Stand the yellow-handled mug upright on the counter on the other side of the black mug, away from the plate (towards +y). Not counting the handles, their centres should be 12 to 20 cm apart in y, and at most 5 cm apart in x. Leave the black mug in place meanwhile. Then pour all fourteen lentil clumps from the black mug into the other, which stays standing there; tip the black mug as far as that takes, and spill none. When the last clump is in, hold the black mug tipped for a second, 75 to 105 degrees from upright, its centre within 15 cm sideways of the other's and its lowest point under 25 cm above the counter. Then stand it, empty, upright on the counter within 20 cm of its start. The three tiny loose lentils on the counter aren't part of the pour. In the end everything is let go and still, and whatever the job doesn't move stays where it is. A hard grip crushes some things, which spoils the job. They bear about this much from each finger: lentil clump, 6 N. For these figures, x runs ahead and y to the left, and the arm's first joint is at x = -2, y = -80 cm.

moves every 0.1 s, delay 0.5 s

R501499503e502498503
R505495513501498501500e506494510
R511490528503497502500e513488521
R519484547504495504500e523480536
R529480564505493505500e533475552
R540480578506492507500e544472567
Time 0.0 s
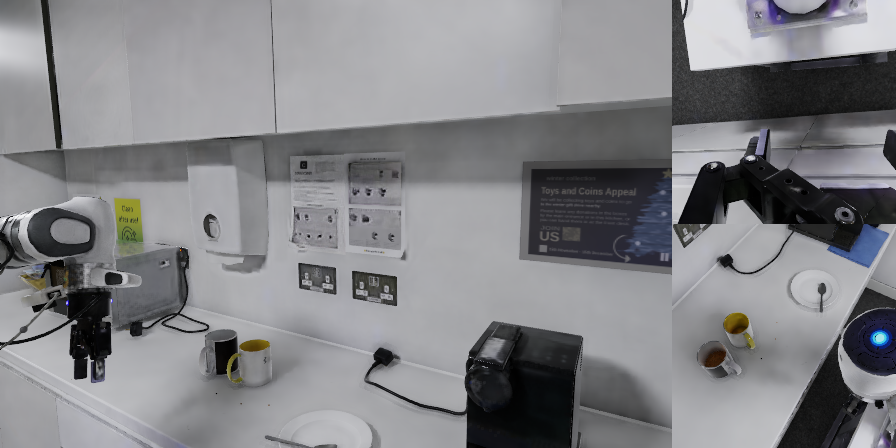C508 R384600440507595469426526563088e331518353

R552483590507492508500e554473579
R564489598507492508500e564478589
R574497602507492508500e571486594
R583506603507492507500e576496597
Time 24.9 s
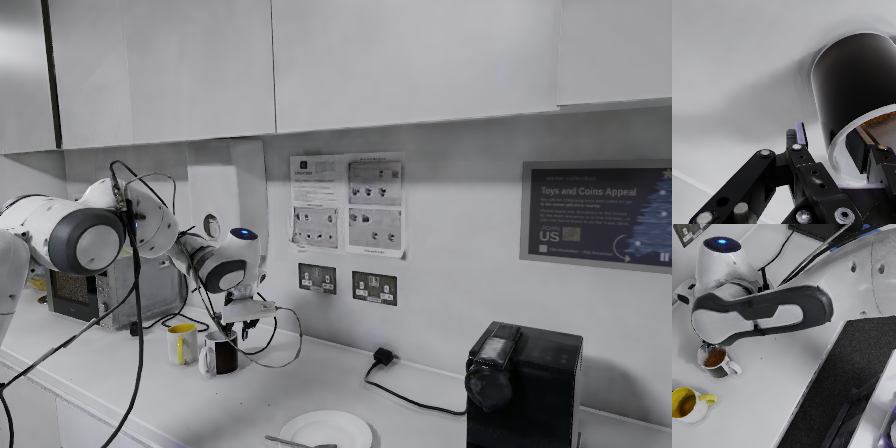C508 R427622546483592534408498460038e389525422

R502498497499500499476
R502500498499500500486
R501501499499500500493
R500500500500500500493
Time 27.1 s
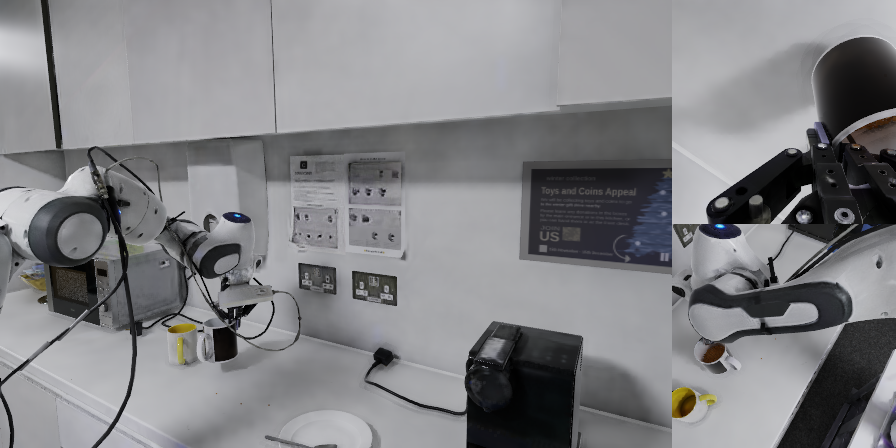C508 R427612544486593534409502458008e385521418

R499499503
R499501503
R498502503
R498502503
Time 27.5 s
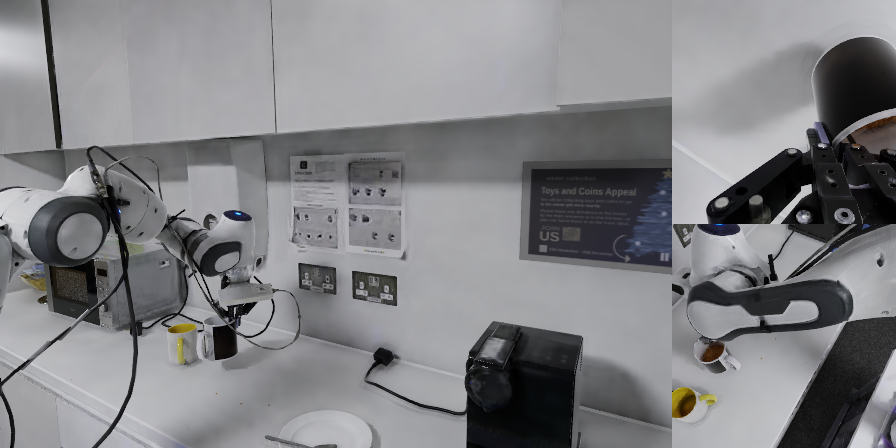C508 R427610545486593534409501460008e385521418

R499501502
hold
hold
hold
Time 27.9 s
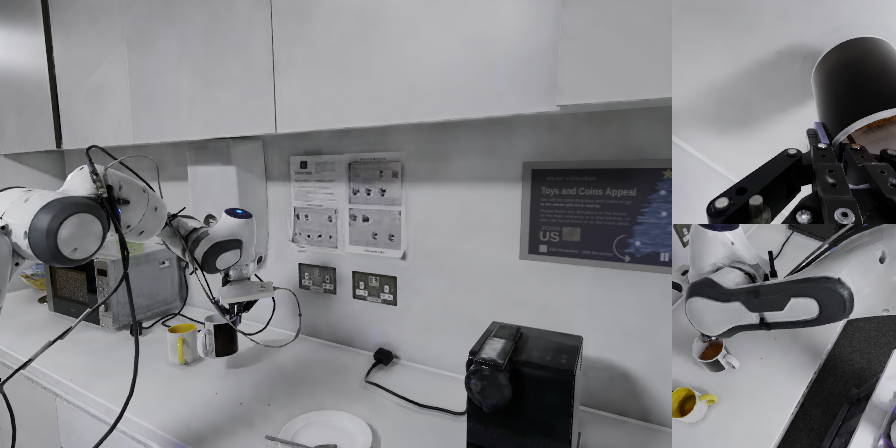C508 R427609545486593534408501460008e385521419

hold
hold
hold
hold
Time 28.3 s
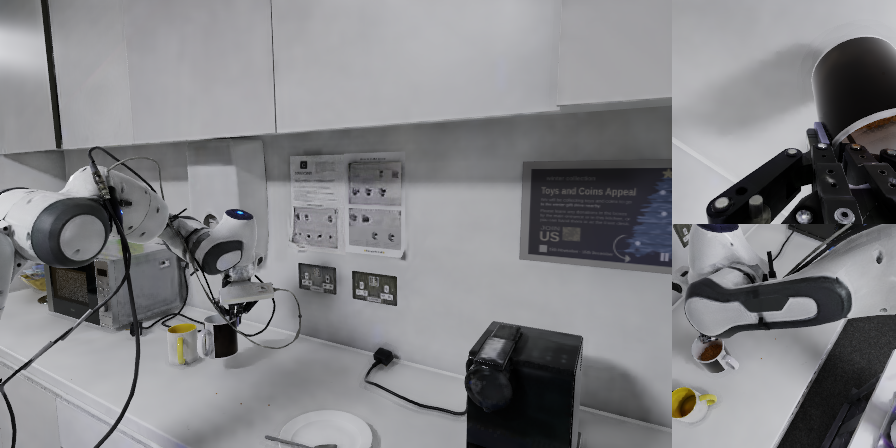C508 R427610545485593534409500460008e386521419

hold
R500498500496498496493
R500495501492496492493
R500492502487493487493
R500490504484493484493
R500490506483492481493
R500490507483492480493
R499492509483492478493
R499492510483492477493
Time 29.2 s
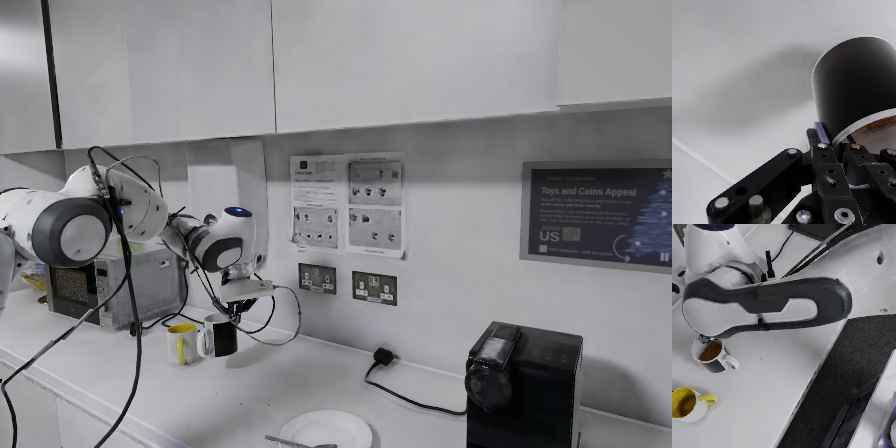C508 R426608545488595529410502456008e385522420

R498493511483492476493
R497493512484492476493
R496492514485492475493
R495492515486492475493
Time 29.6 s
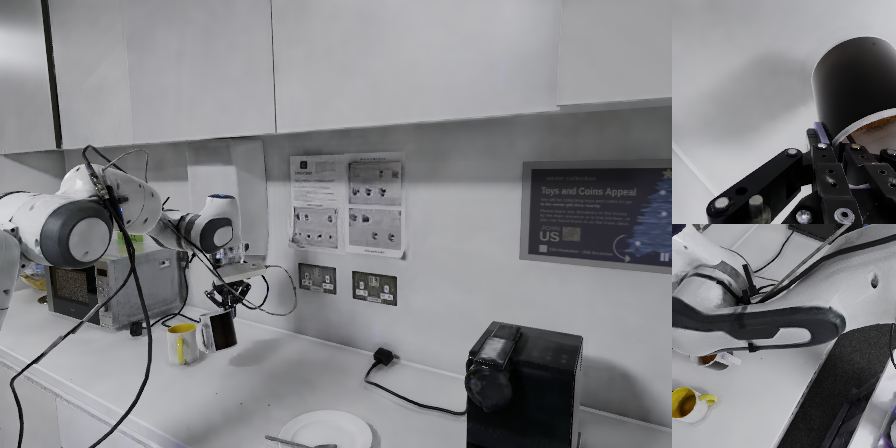C508 R423605546502599513416509447008e383524425

R495492516486492474493
R494491516486491473493
R494492517487491473493
R493492518488491472493
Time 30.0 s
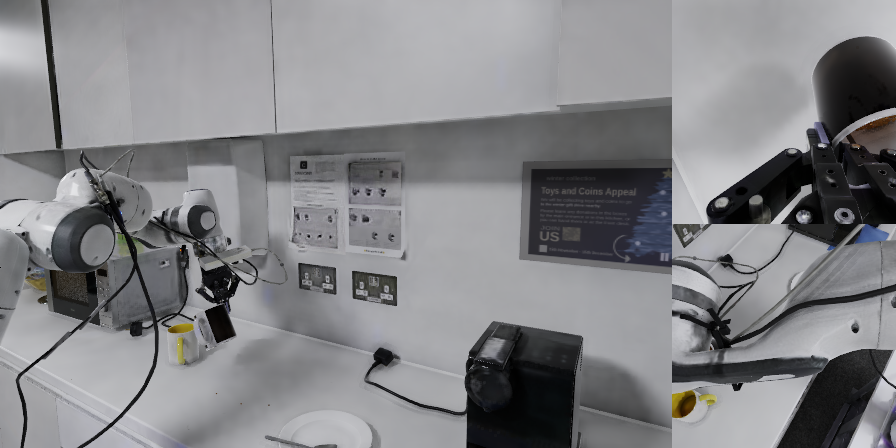C508 R420603548520598500423515438008e379527431

R494492518489491472493
R494491518489491471493
R494491518490490471493
R493491518490490470493
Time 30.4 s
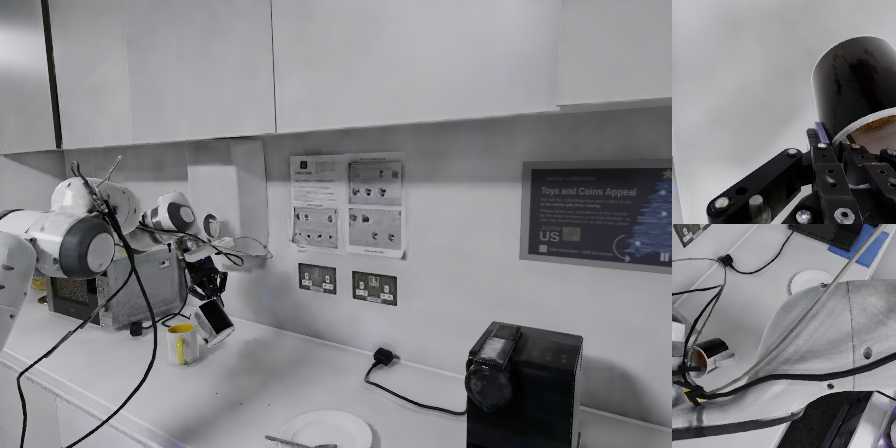C508 R415601551541591490433522429008e374533439

R493491517491490470493
R493490516491490469493
R493490515492490470493
R493490514493490470493
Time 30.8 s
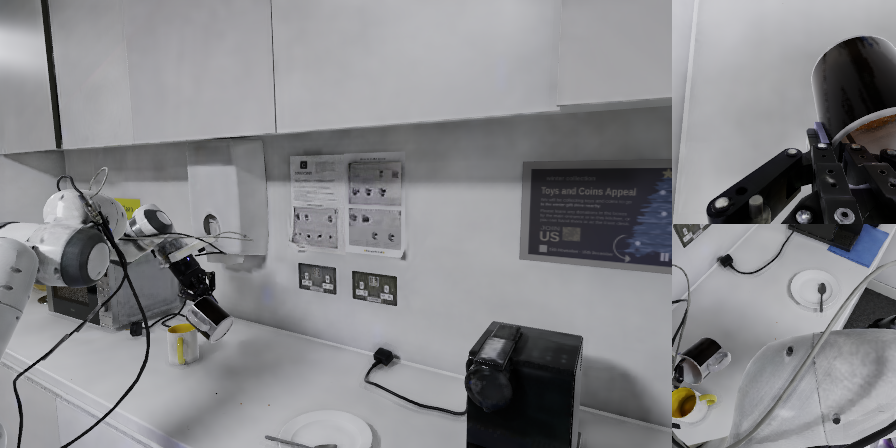C508 R410601556564575485448528419008e365539447

R495488512495491473493
R496487510496492476493
R497486507496493478493
R497485506496493479493
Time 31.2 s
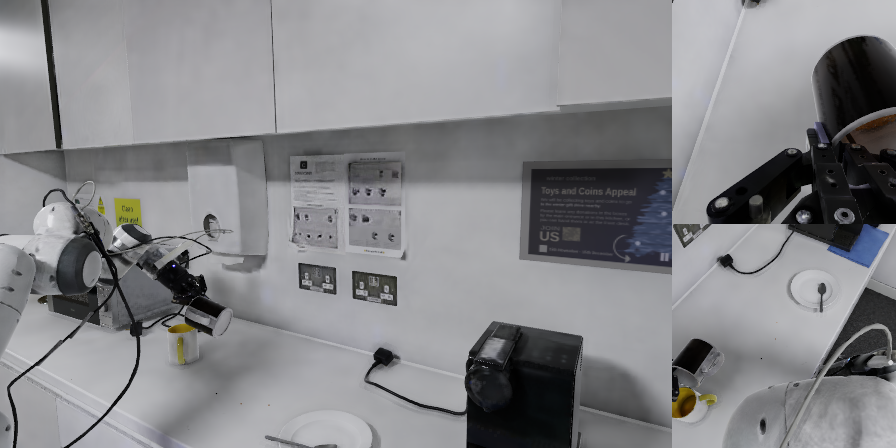C508 R406602560582556486464531412008e358545451

R497485505497493479493
R495485505497493479493
R494485504497493479493
R493486504497493479493
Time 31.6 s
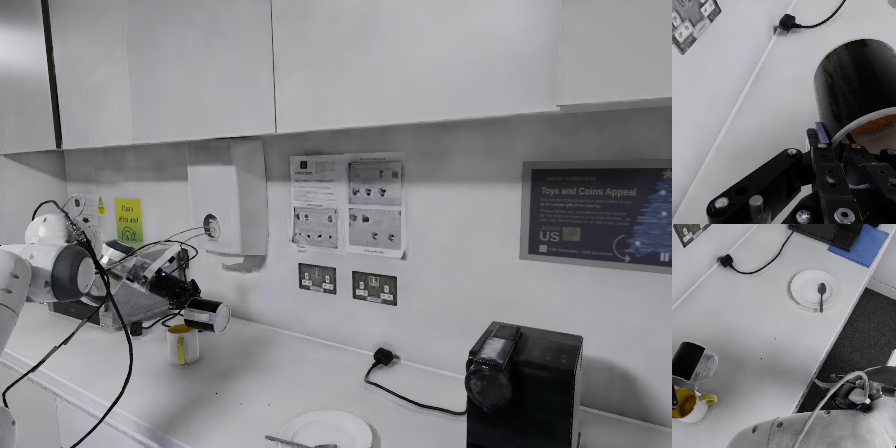C508 R404602563591540490476533409007e353549453

R493486504497493479493
R492485505497493479493
R492485505497492479493
R491484505498492479493
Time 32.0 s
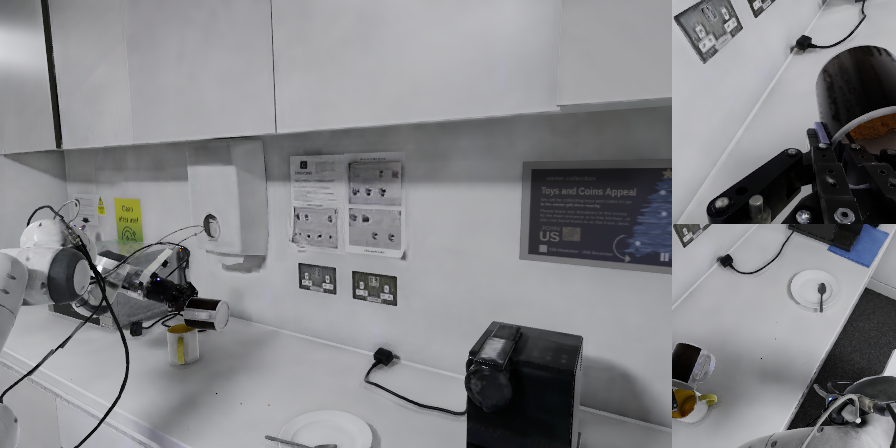C508 R402602564596527493484533407007e351551454

R491484504498492479493
R490484504498492479493
R489483504498492479493
R489483504498492479493
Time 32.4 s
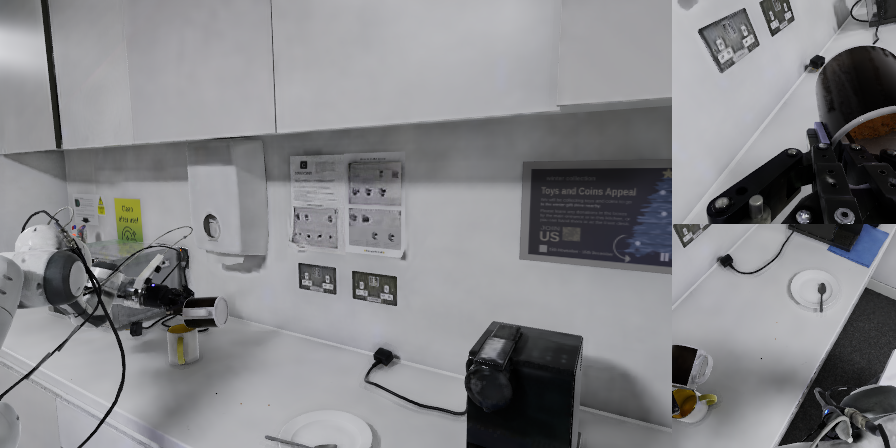C508 R401601565599514497493533406007e348552455

R486478504499491475493
R484473505499490472493
R486476504499491477493
R488482503499493483493
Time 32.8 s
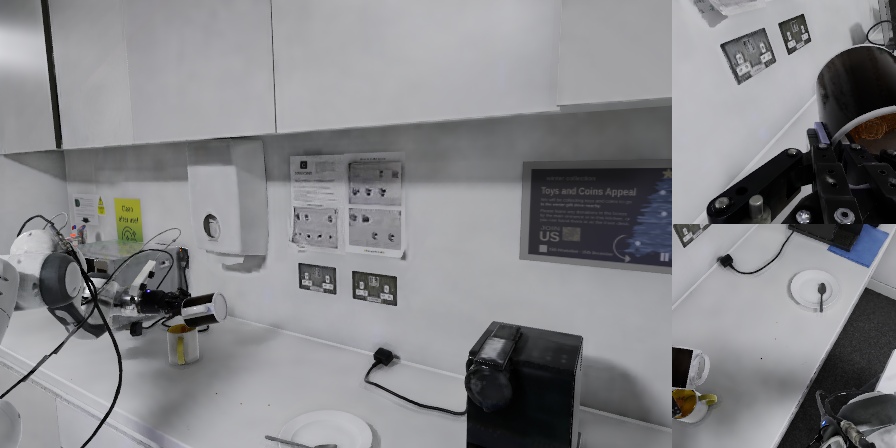C508 R399600566600501502501532405007e345554455

R492486502499495489493
R494487503499496491493
R494488503499496492493
R494488503499496492493
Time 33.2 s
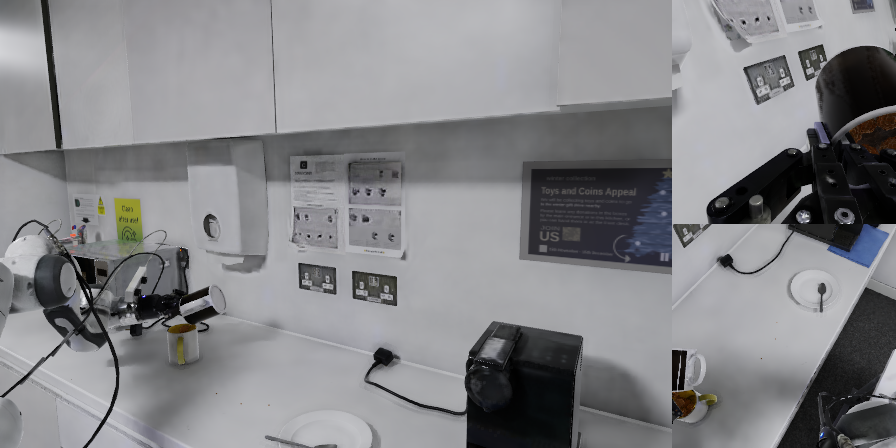C508 R396597566598483508512530405007e343555455

R494491501499496494493
R496495500499498496493
R498497499
R500498499
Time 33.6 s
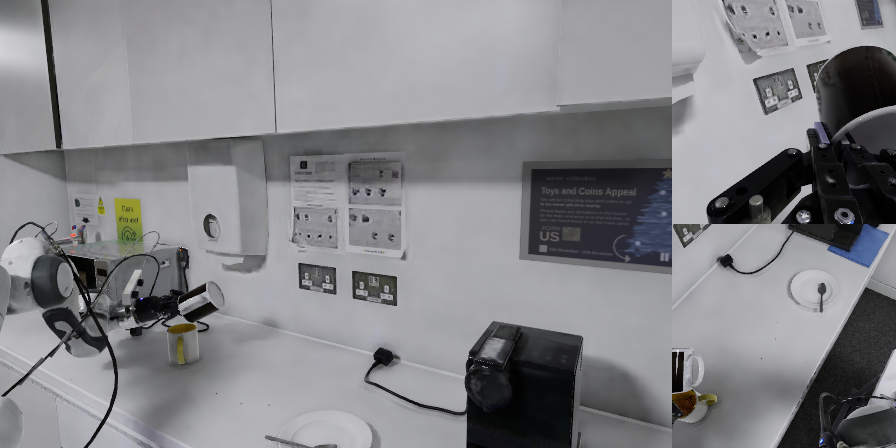C508 R396596567597479509515529406007e341555455

R501498499
R501498499
hold
hold
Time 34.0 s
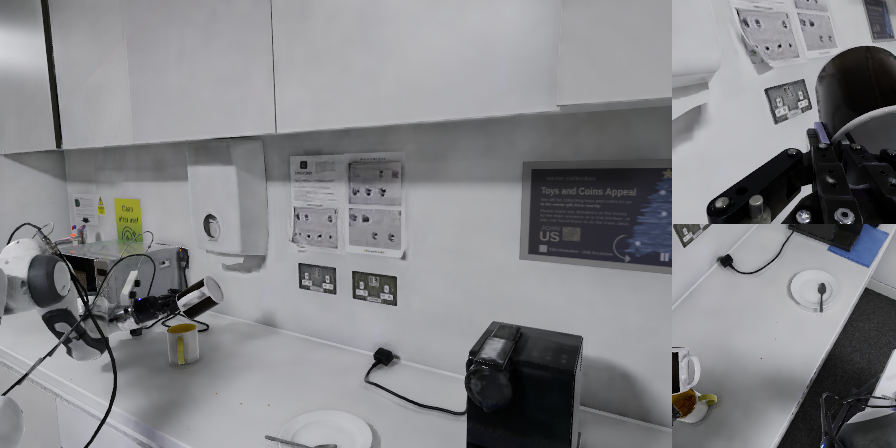C508 R394594567596473512519527406007e340555454

hold
hold
R500502500
R500502501
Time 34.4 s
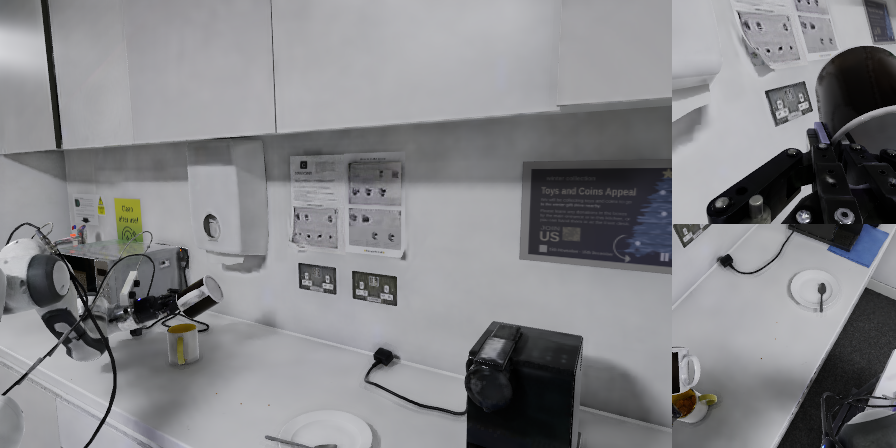C508 R394593567596473512519527406007e340555454

R500502501
R500502501
R506508500500502507493
R511514498500505513493
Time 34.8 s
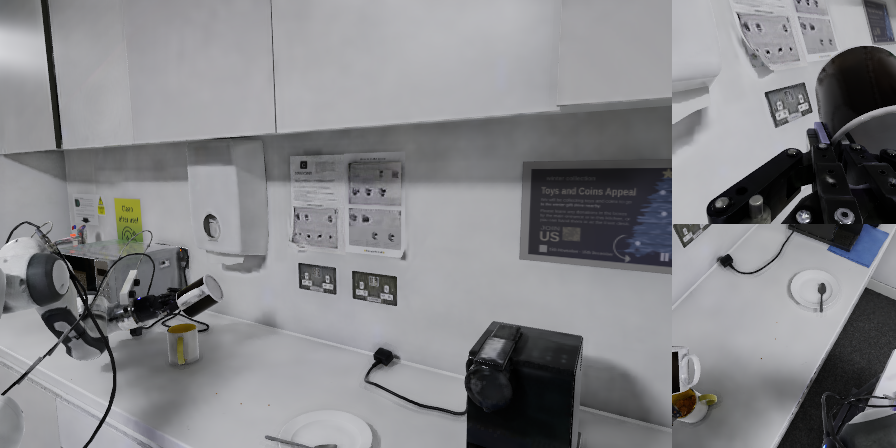C508 R394593567596473512519527406007e340554454

R511514498500505513493
R514511499500506516493
R515509500500507518493
R513507500500507516493
R512505501500507516493
R511505501500506515493
R510507501500506516493
R508506502499504513493
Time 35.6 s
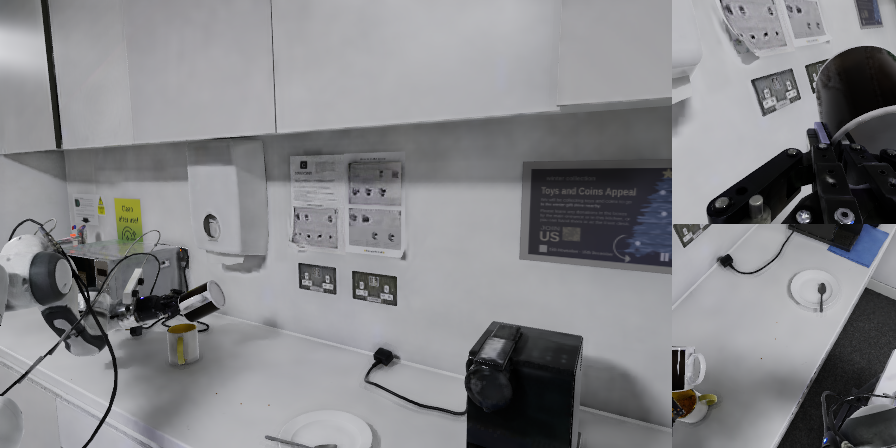C508 R398596565599485507511530405007e342553454

R508506501499505514493
R508506500500505516493
R507507500500505516493
R505505502500503513493
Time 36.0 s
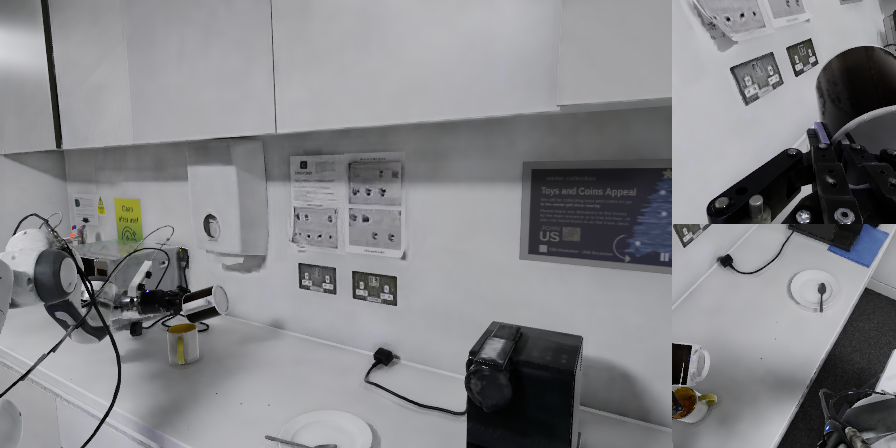C508 R401596564600497501502533406007e345552454

R503504504499502509493
R501505504498501506493
R500506504498501505493
R500507504498501504493
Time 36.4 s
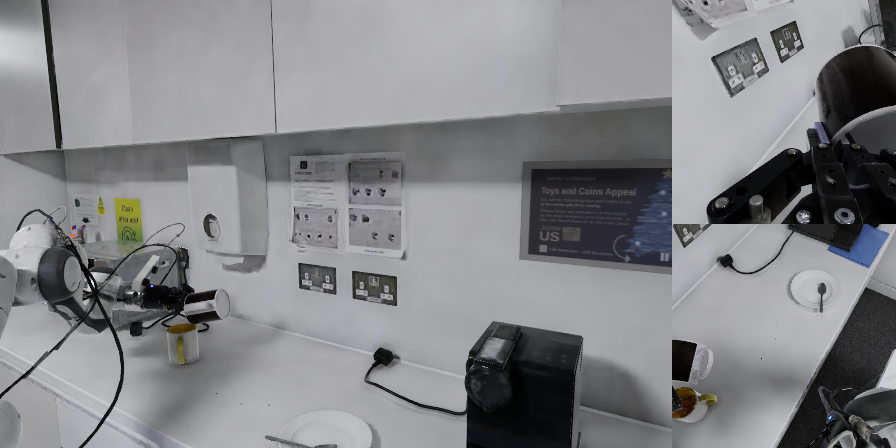C508 R403597562600509496493534406007e347550453

R501506504498501504493
R502505505499500503493
R502504505
R501504504
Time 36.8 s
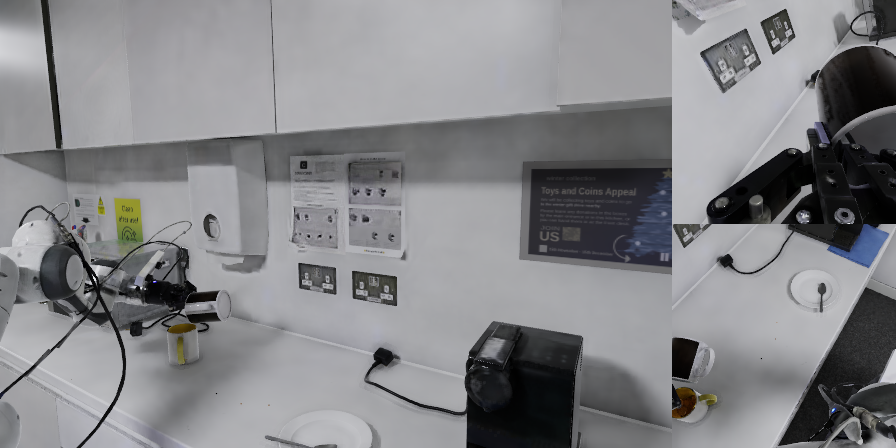C508 R404597562599513495491535407007e348549453

R500504502
R499503501
hold
hold
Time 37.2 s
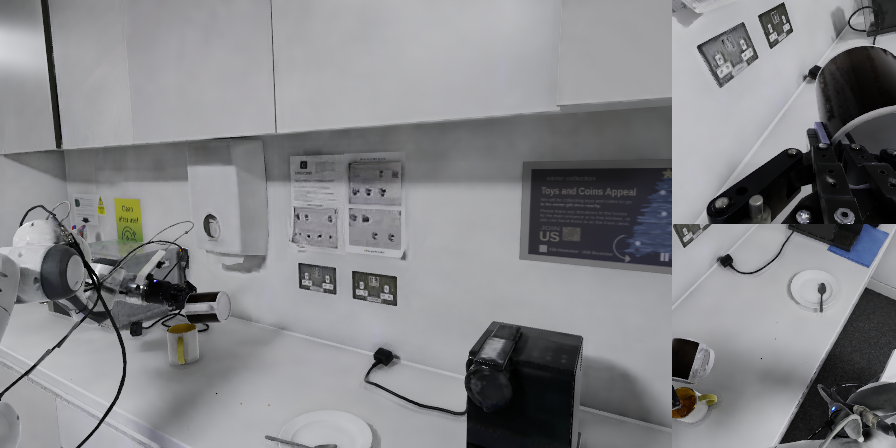C508 R404597563599516495490533406007e349549453

hold
R500498499
R500498499
hold
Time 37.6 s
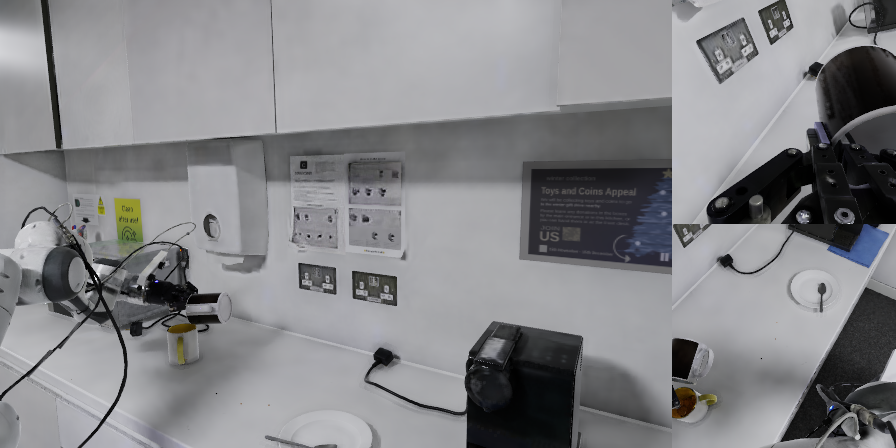C508 R404599563598517495490533406007e349550454

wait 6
R504499496501503507493
R508500494503506514493
R512500491505508521493
R515498490506509525493
R515497490507508527493
R515497490508508527493
R514499490508507526493
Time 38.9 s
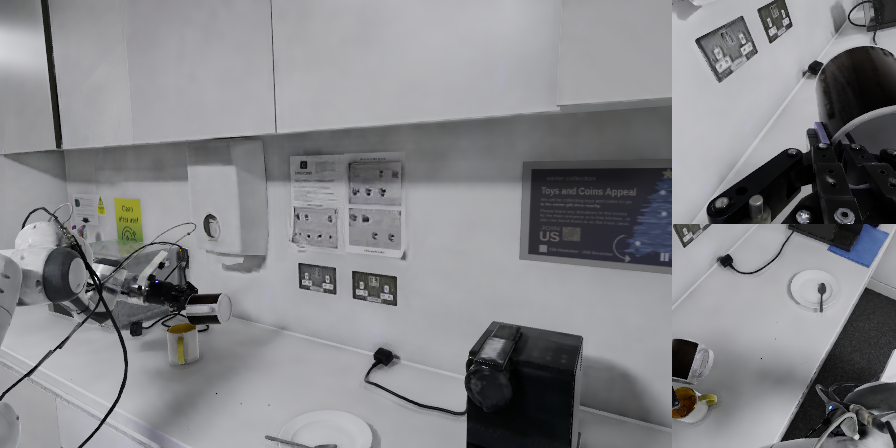C508 R404599563598520493486534407007e350550454

R513501490509507526493
R513503490510507526493
R513504489510507525493
R513505488511507525493
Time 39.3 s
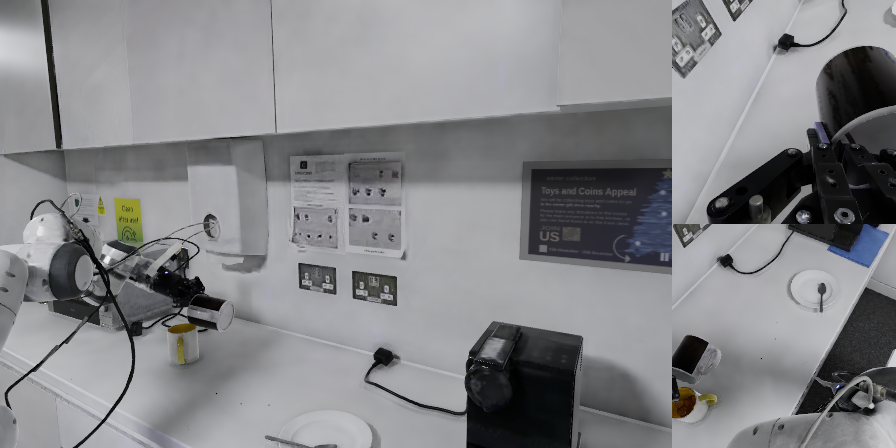C508 R409599560590541485470535411007e355548453

R513506487512507524493
R513508485512507524493
R512510484513507523493
R511511483513508523493
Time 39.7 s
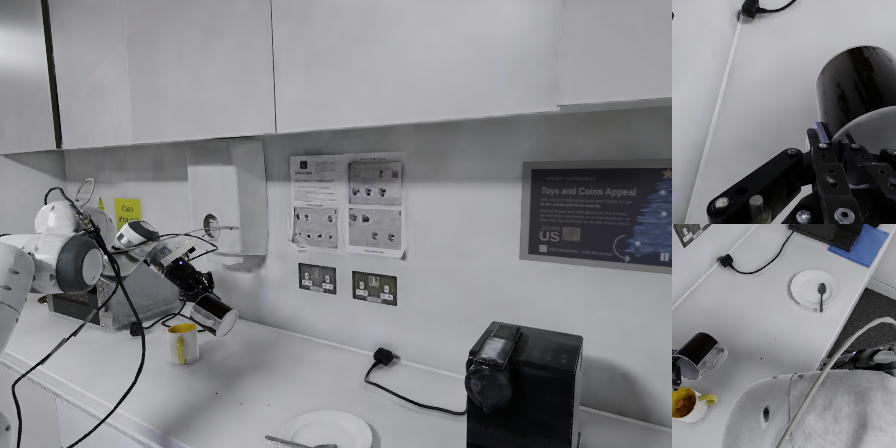C508 R414599556573566482451533419007e363542449

R510512483514508523493
R508512483515508522493
R508512483515508522493
R506513483516508521493
